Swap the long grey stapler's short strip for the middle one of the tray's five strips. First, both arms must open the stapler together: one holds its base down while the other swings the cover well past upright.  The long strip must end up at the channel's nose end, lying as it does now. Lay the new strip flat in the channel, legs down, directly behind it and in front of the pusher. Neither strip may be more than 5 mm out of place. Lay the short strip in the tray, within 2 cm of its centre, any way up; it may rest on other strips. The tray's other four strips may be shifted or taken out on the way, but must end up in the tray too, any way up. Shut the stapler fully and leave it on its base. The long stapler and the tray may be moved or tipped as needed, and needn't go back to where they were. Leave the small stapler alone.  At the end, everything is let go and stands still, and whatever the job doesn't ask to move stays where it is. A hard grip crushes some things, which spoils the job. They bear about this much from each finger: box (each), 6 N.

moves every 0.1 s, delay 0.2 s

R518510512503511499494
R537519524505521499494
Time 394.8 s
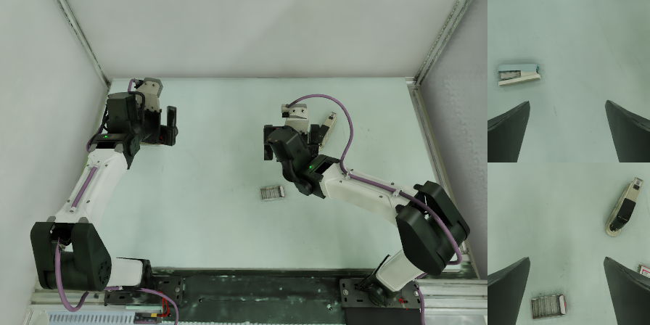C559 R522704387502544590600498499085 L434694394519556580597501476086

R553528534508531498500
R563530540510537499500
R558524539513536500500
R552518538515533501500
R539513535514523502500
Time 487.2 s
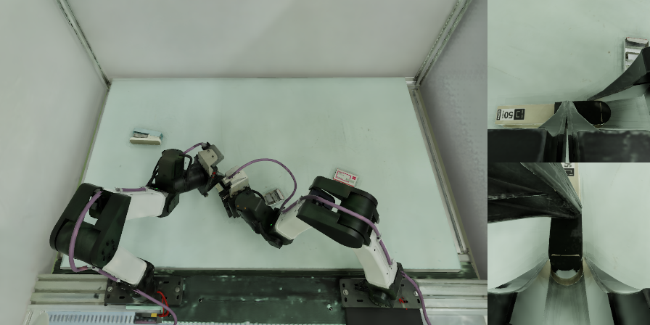C559 R478742366445536576581499559042 L476728373575541552557500418000

R498465499503500506500 L482465494500500500540
R506456494502500504500 L475458495503500499538
R515449489501501502500 L472455497505502498510
R530451482499501498500 L474452498507504497506
R540461476497501494500 L476450497508505497500
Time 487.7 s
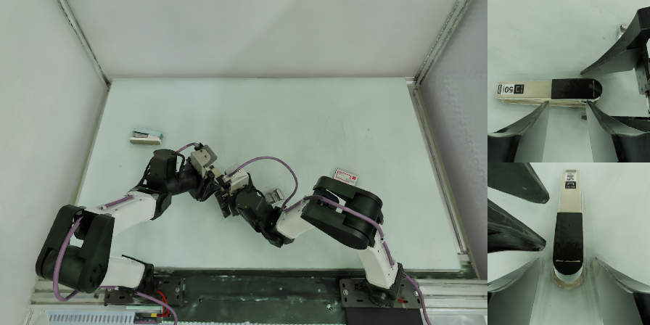C559 R478733365444532576581501559061 L468724367571547552561495421047

R535482479496501493500 L486458499508506498500
R524499484496501492500 L496466501508507498500
R514511490496501493500 L503473504508507498500
R512517491496501493500 L504476507509505498500
R510513492497501494500 L503473511511504497500
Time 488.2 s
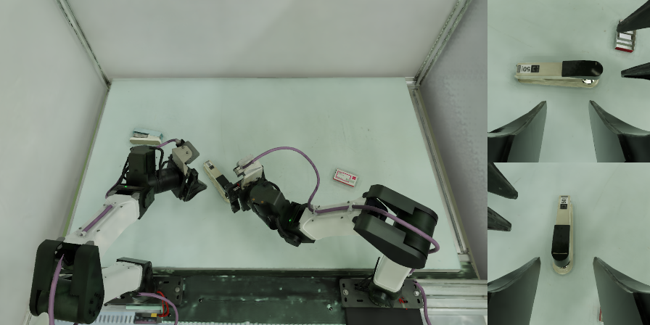C559 R485720361444531576581501559061 L461718364572548550560493420048

R509511493497501495500 L503472513511504497500
R507507494498501497500 L503473512511503497500
R505502497 L502478510509502498500
R503497500 L501487506506501499500
R500493501 L500494504504500500500
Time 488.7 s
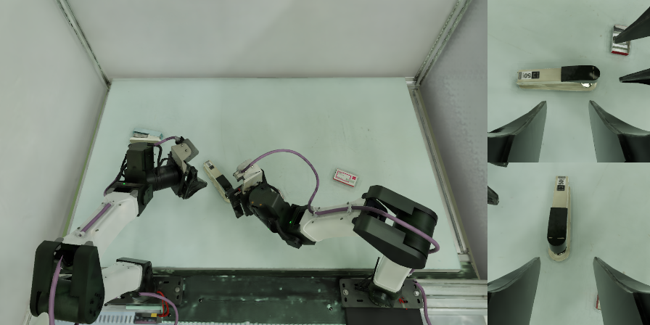C559 R487725359445538575580498560061 L462713366575544550557496418048

R499492502 L499498503
R499494501 L499499502
R499497501
R499498500
R499499500
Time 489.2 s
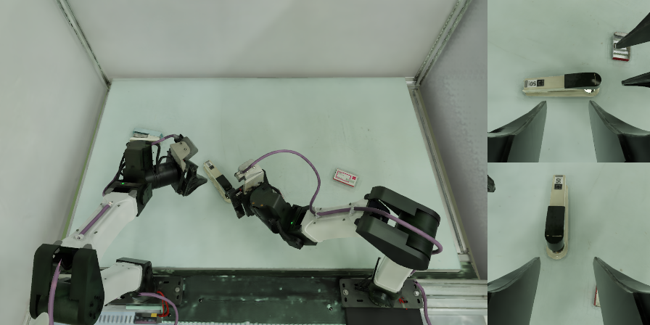C559 R488723359446537576581498559061 L462711367575541551557499418048

R499499501
R499499500 L499502500
R499499501 L499502500
L499502500
L499502500
L499502500
L499502500
L499502500
L500502500
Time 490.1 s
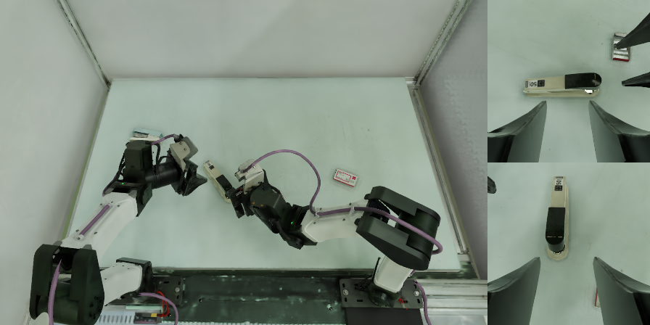C559 R488723359446536576581499558061 L462711367575541551557499418048

hold
hold
hold
hold
hold
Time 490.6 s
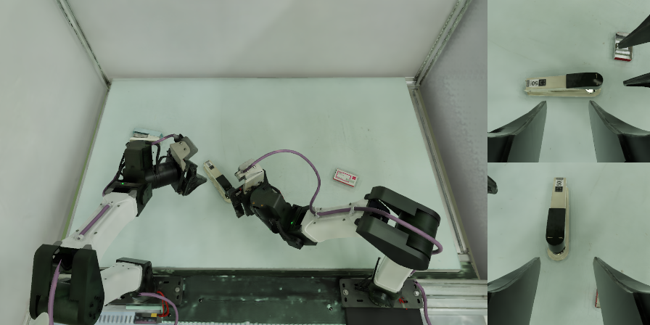C559 R488723359446536576581499558061 L462711367575542552557499418048

hold
hold
hold
L501501499
hold
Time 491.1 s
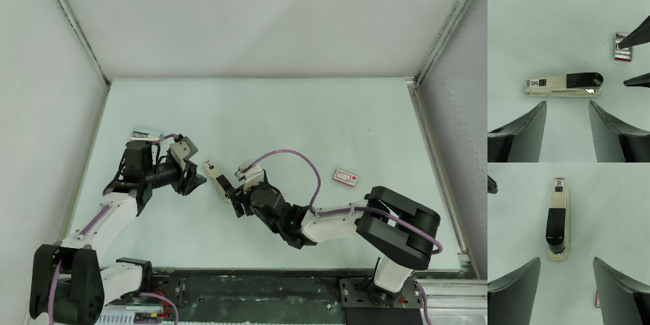C559 R488723359446536576581499558061 L462711367575542552557500418048

hold
hold
hold
hold
hold
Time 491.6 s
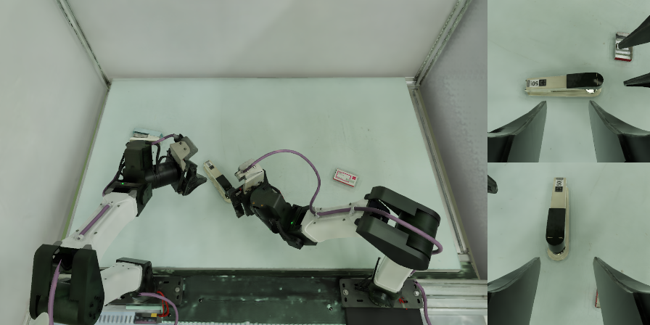C559 R488723359446536576581499558061 L462711367575542552557500418048

done
